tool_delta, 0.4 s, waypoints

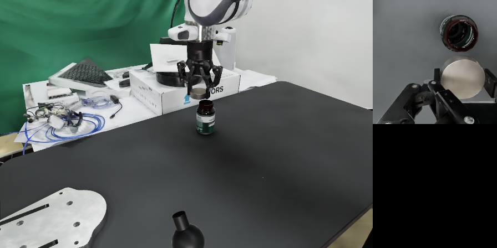R 39 310 742, 0 100 0, 89 0 -46, 55. Camera 471, 0 49 87, 100 0 0

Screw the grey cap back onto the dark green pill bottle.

R545508519500500500459
